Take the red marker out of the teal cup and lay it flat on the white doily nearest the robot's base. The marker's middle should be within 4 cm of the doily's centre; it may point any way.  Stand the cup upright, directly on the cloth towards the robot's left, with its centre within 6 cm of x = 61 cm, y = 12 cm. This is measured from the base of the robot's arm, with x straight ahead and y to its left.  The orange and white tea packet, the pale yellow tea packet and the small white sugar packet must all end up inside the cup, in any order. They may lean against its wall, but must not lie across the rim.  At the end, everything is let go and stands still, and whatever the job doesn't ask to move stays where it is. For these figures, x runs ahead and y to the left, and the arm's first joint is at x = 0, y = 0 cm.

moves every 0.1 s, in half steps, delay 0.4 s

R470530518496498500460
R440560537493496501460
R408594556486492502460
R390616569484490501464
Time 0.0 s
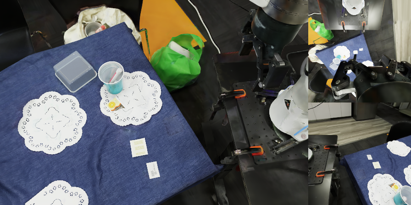C566 R554638328493599488514489402089e673593361

R383626577481488501473
R381628578483488502482
R381628578486486502491
R380626575487484502500
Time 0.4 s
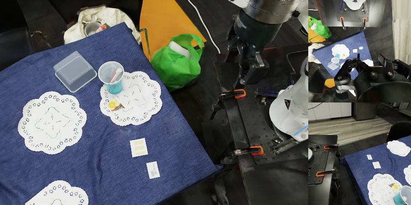C566 R546646332492598483515484402063e669590362

R379626568490484502500
R374622565495484502500
R369622565504484502500
R366624568510484503500
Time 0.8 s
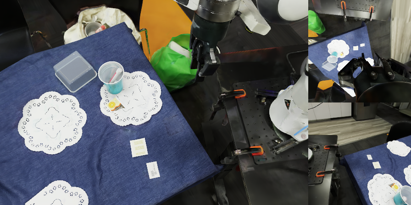C566 R529665344491596473520476405040e653581363

R364628571520484501500
R365632574527484500500
R364634576534484500500
R364636576538484497500
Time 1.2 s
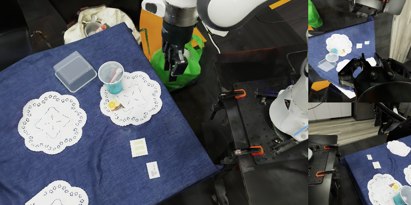C566 R513683354491595470527473407040e629574362

R366640575540484496500
R367642573542486497500
R375644566538486497500
R383644561535488498500
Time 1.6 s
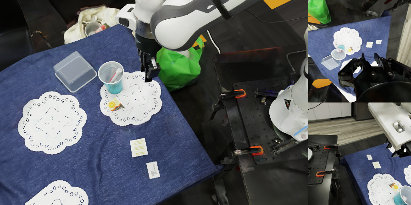C566 R499699363492597479532483407040e603574354

R407626549525490500500
R428606539518494500500
R450566526508496502500
R466532514
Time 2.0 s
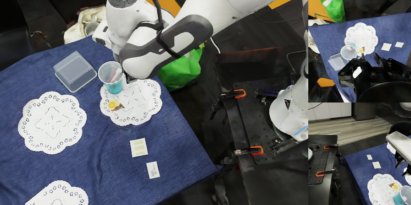C566 R482719374495600499537501407040e576585343

R475506505
R482494500
R486492497
R490494497
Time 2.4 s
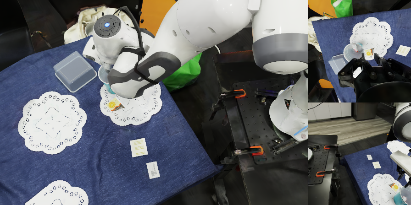C566 R473738380497599512541513410040e560599338

R493496496
R496498498
hold
hold
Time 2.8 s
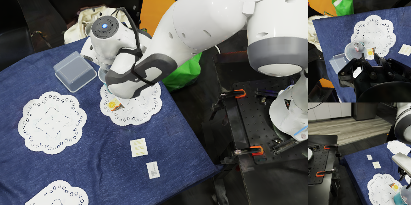C566 R471738381496599513541513410040e558601338

hold
R501498498
hold
hold
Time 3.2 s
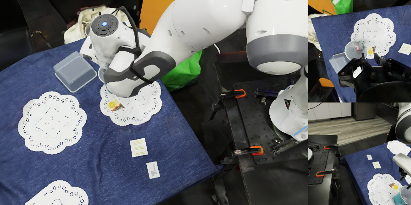C566 R470738381495599511541512410040e558601339

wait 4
R497524505501504498500
R492548511501508498500
R491568513501508498500
R486582518503506499500
R485578517
R484568514
R483546511
R483528507
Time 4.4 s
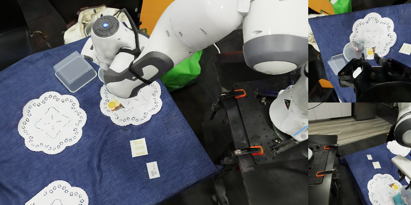C566 R470742381496599510539511409040e557603339

R484516505
R487512504
R488510505
R490508506
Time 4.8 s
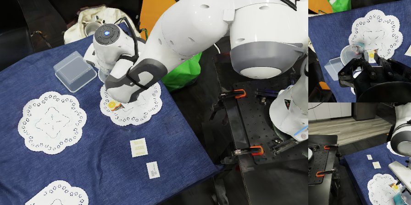C566 R470750382496599511538511408040e553608340

R493508505502502501460
R495506504500502500460
R496504503500502500463
R496504503501500498472
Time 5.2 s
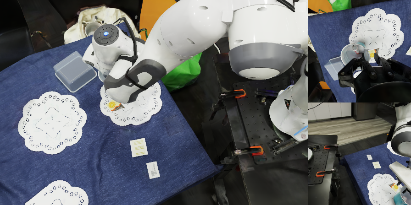C566 R469750382496599511539512408040e552608340

R497504501501500498481
R497504501501500498490
R500504500501500498495
R502504501501500498495
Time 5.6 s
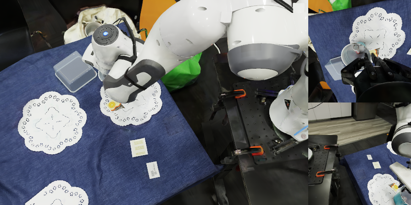C566 R469750383495599511538512408020e552609340

R502502501501500498495
hold
hold
hold
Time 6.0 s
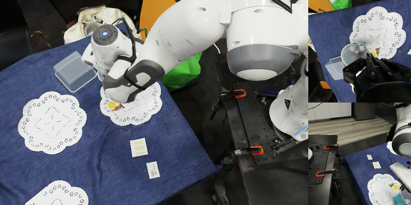C566 R468751383495599511538512408006e552609340

hold
R503470477501506498495
R504440453501512498495
R504430405501524498495
R505426365500532500495
R510438338500542500495
R518450331502548501495
R523464338502552501495
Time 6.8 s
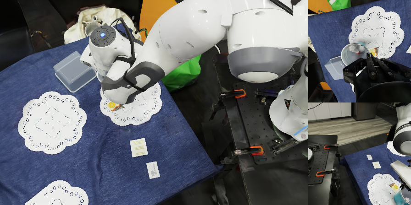C566 R467749380496599511535512407006e552609338

R522470345502556501495
R519476350502560501495
R515478350502562501495
R509484349502562501495
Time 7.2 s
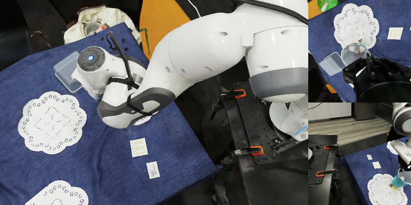C566 R465742358498599511520511403006e557606328

R502490348502562501495
R498500348502562501495
R494508348502560501495
R493518350504554502495
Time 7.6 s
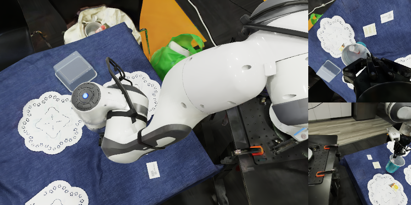C566 R468740333502599511492511401006e562605316

R490524350504550502495
R491536367502542501495
R491546383500534500495
R490554425500524500495
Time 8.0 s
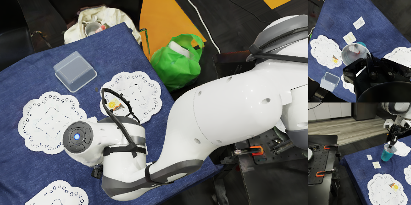C566 R470740305506599510461512409006e565609306

R489556460500516500495
R490538484500510500495
R492518494497508501495
R492502494496506500495
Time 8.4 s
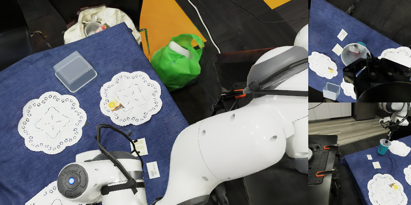C566 R470745285507599511444513418006e565617299

R496502495496506500495
R496502495496506500495
R498502495496506500495
R498502495497504501528
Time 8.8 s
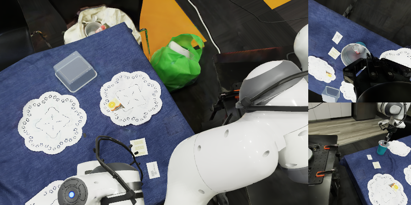C566 R469751282508599512442514420006e564623297

R501502494498502499528
R501502494498502499526
R499498497500500500517
R498496499500500500509
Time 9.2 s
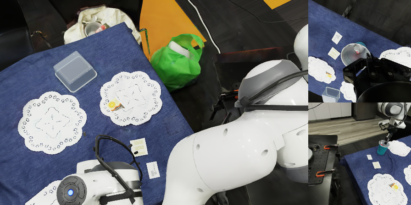C566 R468751282508599511440513421006e564623297

R499494502
R501496503
R501496503
R502496501
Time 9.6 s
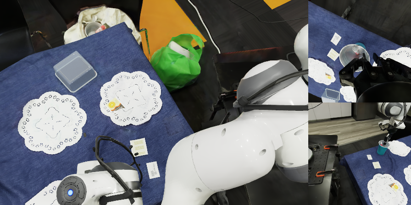C566 R469752281508599510440513421033e563624297

R502496501
R504496502
R504496502
R501452498496500498500
R498408495495500497500
R519404519472500481500
R543414547451500468500
R551460563446498465500
R553498563448498471500
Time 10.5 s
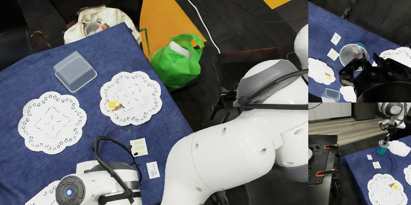C566 R468750281508599509439512421033e563623299

R542512536466496482500
R533514506481496493500
R525508486492496498500
R520502479496496500500
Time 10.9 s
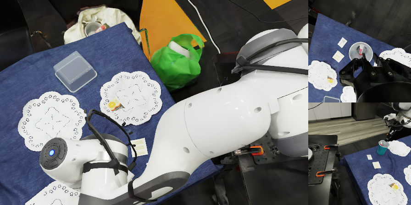C566 R471739287522597491439506421033e560615308

R515500488
R512498495
R509498500
R507500504
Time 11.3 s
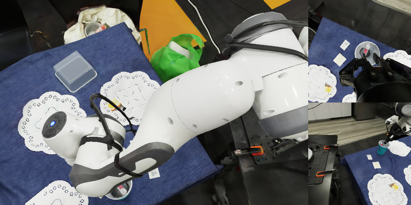C566 R474741291528594481439502421033e557614314

R503500504
R498502504
R496504503
R495504502
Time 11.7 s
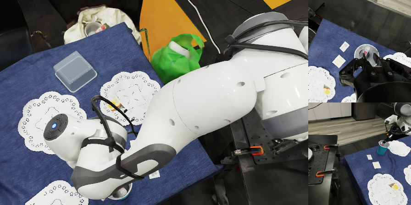C566 R476741289529594480440501420033e557613314

R496502503
R497502501
hold
hold
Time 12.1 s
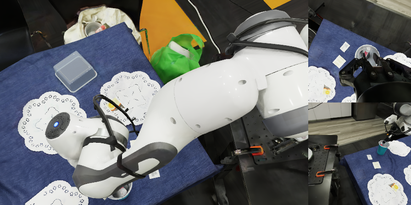C566 R476741289528594479440500420033e558612314

R502518501500520500500
R507534499500542500500
R513554496501538498500
R521564490504526497500
R517560484504514497500
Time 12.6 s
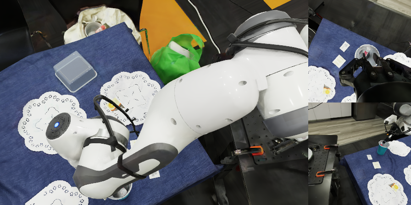C566 R476741289527594479440500420033e558612314

R511556479503508499500
R505540482501506498500
R500526487501506498500
R497514489501506498500
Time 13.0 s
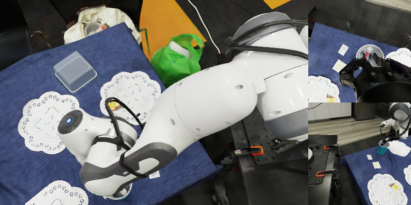C566 R478747289524594475429499429033e558613313

R494508490
R496508491
R496508491
R496506491499504497467
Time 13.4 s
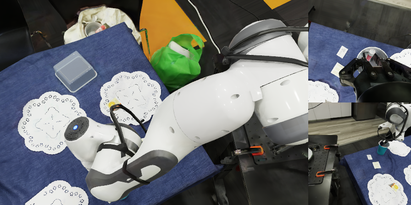C566 R480752288523594476428500430033e558615312

R495506493499502497467
R493506496500502500470
R493504501500500500479
R495502502500500500482
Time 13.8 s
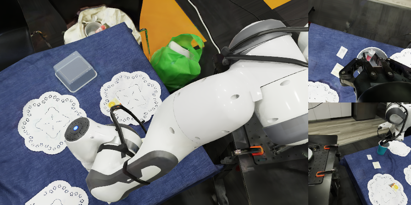C566 R480752288523594476427500431032e558615312

R496502503500500500482
R498502504500498500482
R501502503
R503502504
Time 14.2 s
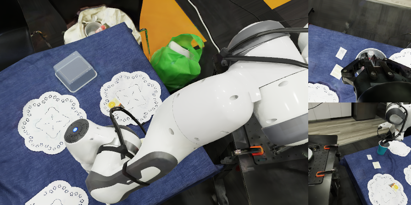C566 R479753287523594475427500432018e557616312

R504502502
R504502502
R504458500
R507412499
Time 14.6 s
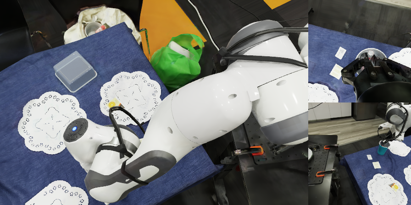C566 R479753287523594475426500432018e557616312

R509360496
R517318493
R527308514505508496490
R538316536510512494490
R545384587523524490490
R549448627535532489490
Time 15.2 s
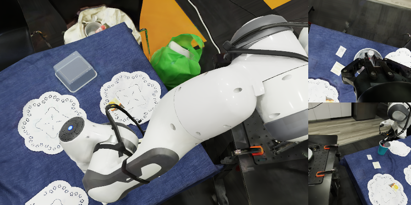C566 R477745286522594476428499431018e559612313

R549506656548544489490
R547536664557550489490
R539550660565556496490
R528556654569560502490
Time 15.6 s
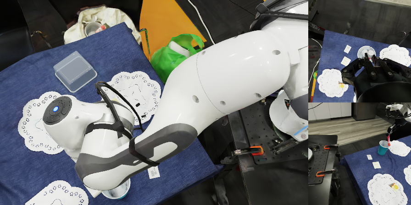C566 R476722293522596481424505436018e566601317

R519560650573560511490
R515564650576560515490
R512566650575558521490
R508568653576556524490
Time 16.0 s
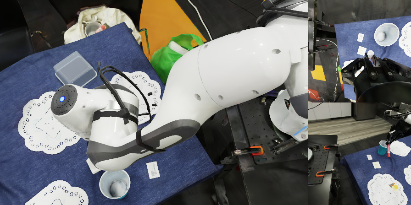C566 R481728318525597504411524461018e567601316

R507570655571550528490
R505570656568544529490
R499570644558536528490
R497570631551530527490
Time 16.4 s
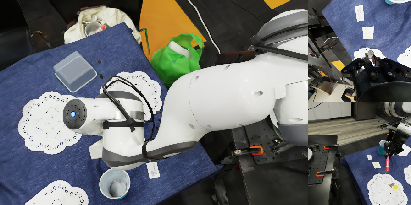C566 R483738338526593528404528495018e565608309

R490570589535518520490
R485572551522510514490
R481560519511506510490
R480552499503504508490
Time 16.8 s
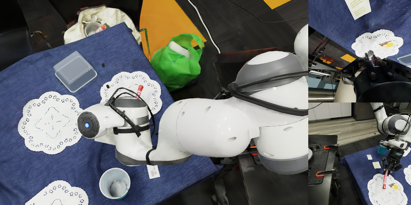C566 R486751361526582551404514526018e560624301

R480528492498504508490
R481508488496504507490
R483494489495504506490
R486490488493504505490
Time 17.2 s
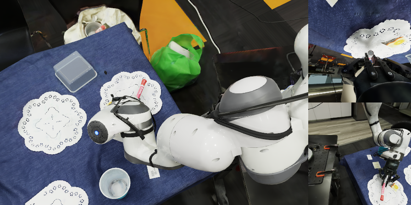C566 R487765374524574563406503533018e557640298

R489488490493506505490
R491488491493506505490
R493488492494504503490
R497486494
